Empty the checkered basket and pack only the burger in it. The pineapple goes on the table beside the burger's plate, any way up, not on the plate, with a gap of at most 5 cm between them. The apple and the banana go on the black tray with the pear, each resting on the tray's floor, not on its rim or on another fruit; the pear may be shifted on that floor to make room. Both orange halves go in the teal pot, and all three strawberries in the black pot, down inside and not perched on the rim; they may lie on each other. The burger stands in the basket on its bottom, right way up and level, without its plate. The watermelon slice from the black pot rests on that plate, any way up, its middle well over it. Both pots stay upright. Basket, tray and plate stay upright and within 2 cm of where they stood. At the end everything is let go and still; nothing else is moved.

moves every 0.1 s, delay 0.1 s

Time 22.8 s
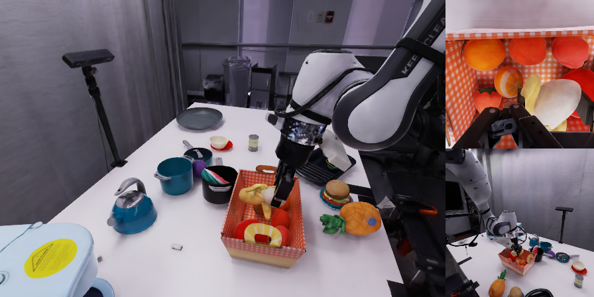C531 R533599363481598498476493403056e622456342

R535466532492492497490
R530481523493494497490
R529486522493494497490
R529487520493493497490
R531484524492492497490
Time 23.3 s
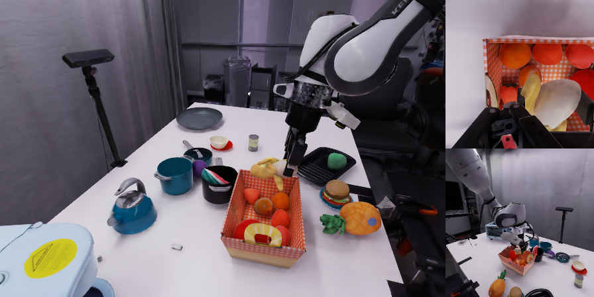C531 R543591375484598488483485403056e632451343

R524485519493494498490
R523483523492493498490
R523483525491492498490
R526482531490492497490
R519485525493494498490
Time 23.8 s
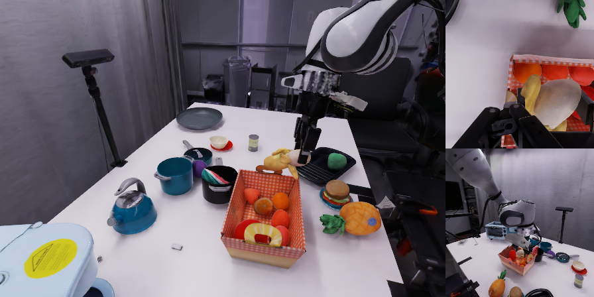C531 R553587384487597478492477403056e636450346

R519491527493495498490
R521497527493495498490
R524502531493494498490
R518503526494496498490
R518509529493495497490
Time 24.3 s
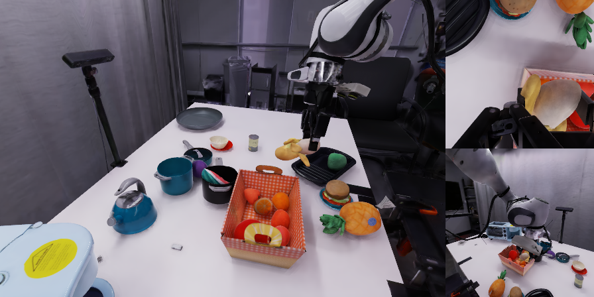C531 R562586394489595471497470405056e637450350

R519513530492493497490
R522516534490492496490
R518514530492493496490
R520515532492493496490
R522516534492493496490
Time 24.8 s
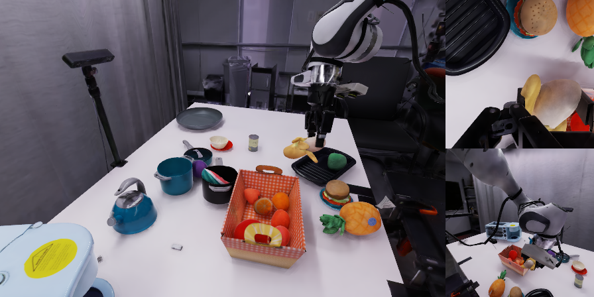C531 R570590403492592461504462408056e635454358

R526517537492492495490
R522513532494493495490
R523515534494493495490
R525515535493492495490
R529517538493491494490
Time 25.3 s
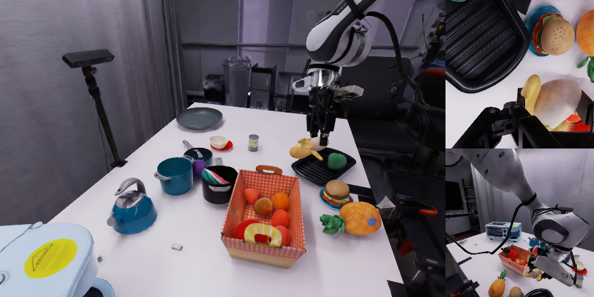C531 R578595413496588453510454412056e632460368

R524514533494493494490
R526516534494493494490
R527517536493491494490
R530518539492490494490
R525515534493492494490
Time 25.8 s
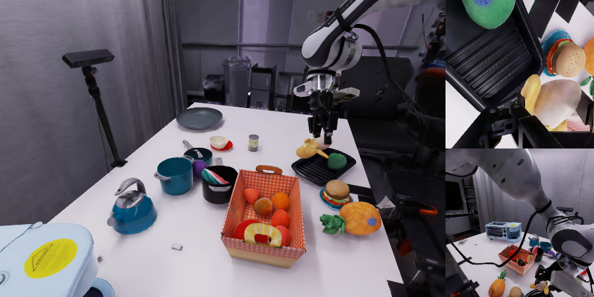C531 R586601423501584446517447417056e630469377

R525521534494493494490
R525526533494493494490
R525528533495493494490
R520533526496494494490
R515536518498496494490
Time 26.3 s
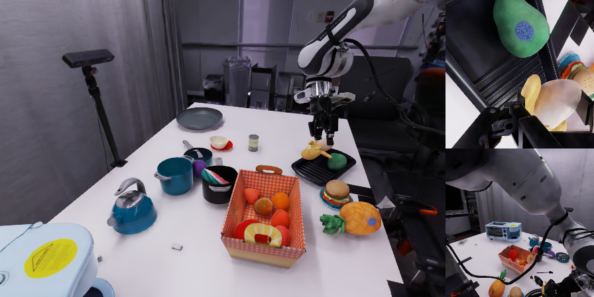C531 R593609432505581441521442422056e628479386

R511533510498497494490
R509529506499497494490
R508519507500497495490
R507511507501497496490
R507505508502498496490
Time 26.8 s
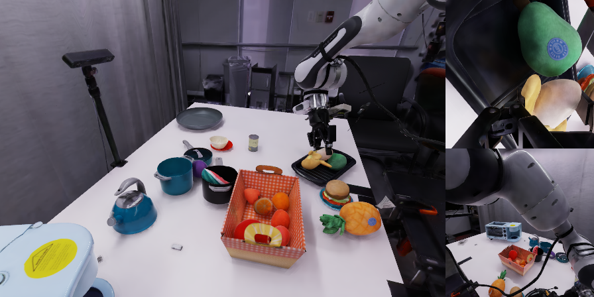C531 R595619432507579439521439424056e626487391

R506503508502498496490
R506502508502498496516
R507503508502498496516
R507504507502498496516
R508504506502498496511
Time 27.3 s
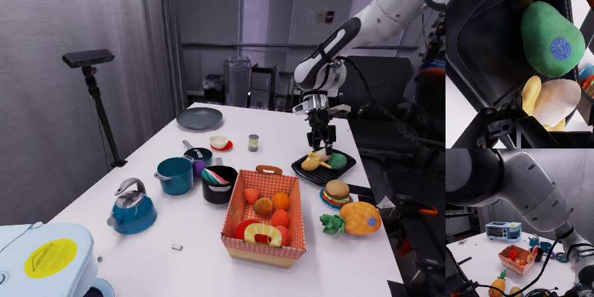C531 R595619433507579439522439424066e626488391

R507498508502499496500
R506492511502499496500
R505481515501499496500
R505471518501499496500
R506455515500499496500
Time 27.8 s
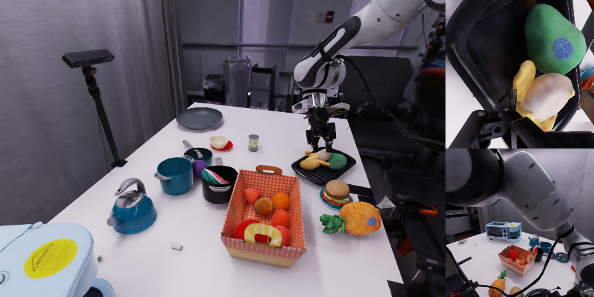C531 R594617435508580440523440423072e627487391

R507444511500500496500
R507440508500500495517
R507442506500501495517
R507459503500501495515
R508476500500501494505
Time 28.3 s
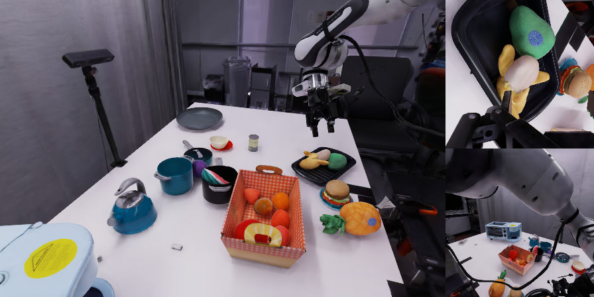C531 R593599440507580440524441423089e629482389

R510489498500501494500
R510496498500501494500
R510497497499501494500
R510497497499501494500
R508497498500501495500
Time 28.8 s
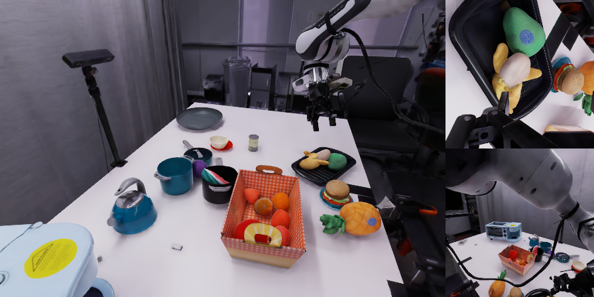C531 R594597440508580440523440423089e629480388

R505498500500500497500
R502498500
R500498500
R499498500
R499498501
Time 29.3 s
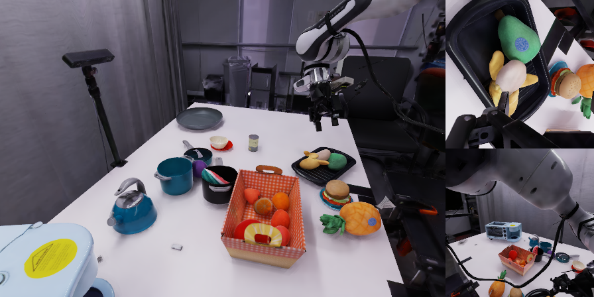C531 R596597440511579440521439424089e629480388

R499498501
hold
hold
hold
hold
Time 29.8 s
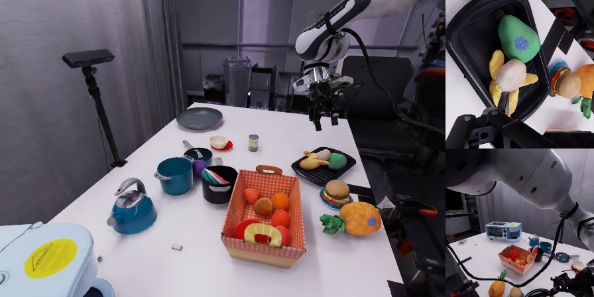C531 R595596440511579440521439423089e628480387

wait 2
R494501497501501500500e499498498
R478501490502503501500e495495493
R454501479504507502500e490489485
R426501463507512504500e485483475
R403500446509518505500e482475465
R390497427509523505500e482468455
R387493411508527505500e485464447
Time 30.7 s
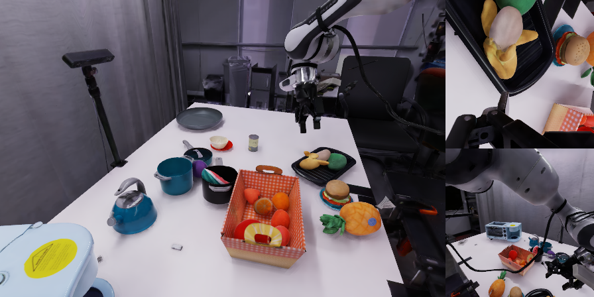C531 R568596428502583445511445417089e623476380

R425493432506521504500e493470459
R432491425504525503500e498468456
R436488417503531503500e502466452
R434487402501537502500e506464446
R442485389501539500500e510463440
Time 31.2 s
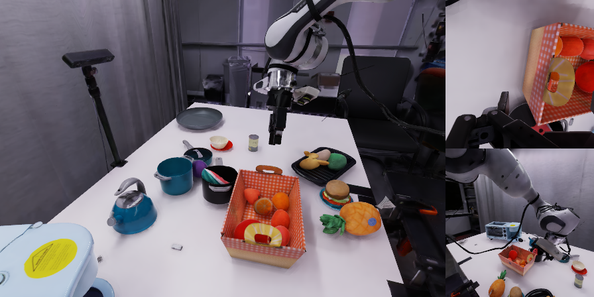C531 R533592398483586452486449415089e617467363

R457485388500540498500e515463439
R478486396499540496500e522465443
R497489412498539496500e526468450
R512491429498536495500e529472459
R520494447498531495500e528477468
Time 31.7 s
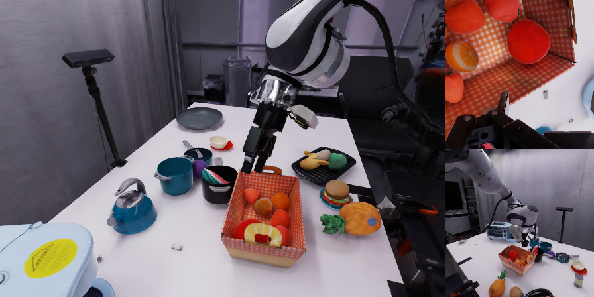C531 R516587357467586461449449431089e619458344

R523496464499526496500e525482477
R521497480499519497500e520487485
R517498493500513499500e515491492
R512499502501509500500
R509500506501507500500
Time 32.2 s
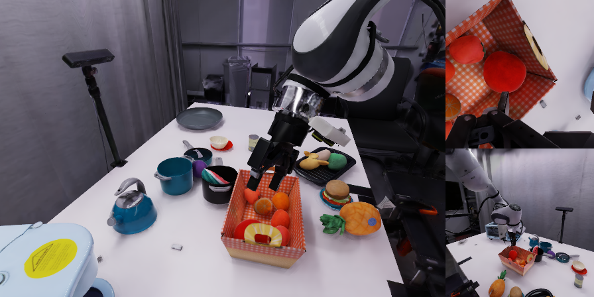C531 R520586346463586466435450443089e624453337

R507501505501505500500
R506501504501505500500
R506501504501504500500
R506501503501503500500
R504500501
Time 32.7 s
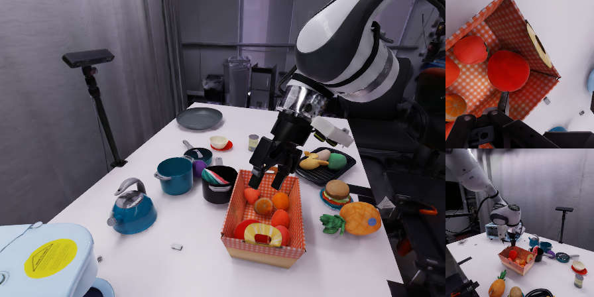C531 R521586347462587468433450445089e625453337

R502499500
hold
hold
hold
hold
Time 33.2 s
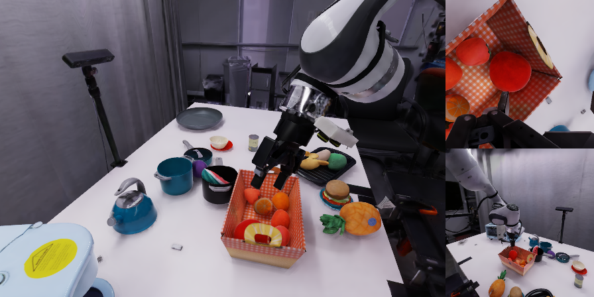C531 R522586347461587469433450445089e626452336

hold
hold
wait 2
R497514501
R495527502
R494542504
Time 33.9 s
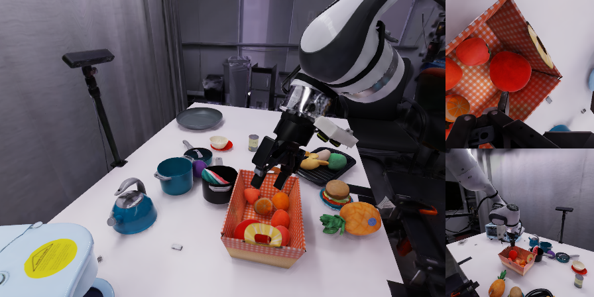C531 R522587347461587469432450446089e625453337

R492553506
R489557507
R485558506
R482558504
R481556503
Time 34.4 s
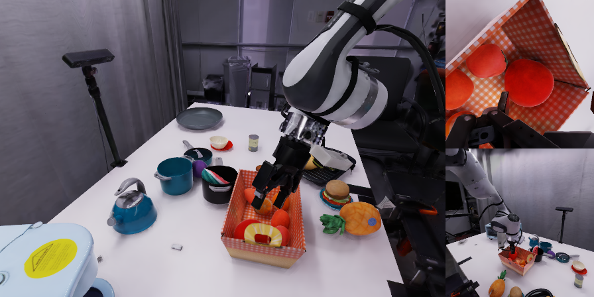C531 R523602347462587468431450447089e616459339

R478553499
R477550497
R479537498
R481531498
R483527498
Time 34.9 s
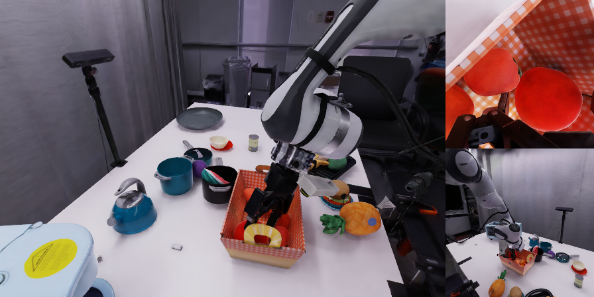C531 R519618345462587468431451447089e604469342

R486521499
R491519499
R492515502
R493511503
R493510503
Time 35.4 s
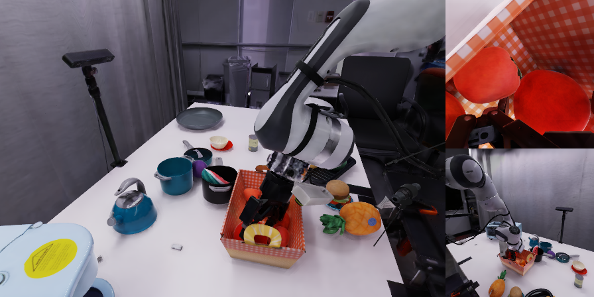C531 R517621344462587468431450447089e602473343

R494509503
R495508503501499501460
R496506503501499501460
R497504503501499501460
R498503503501500501460
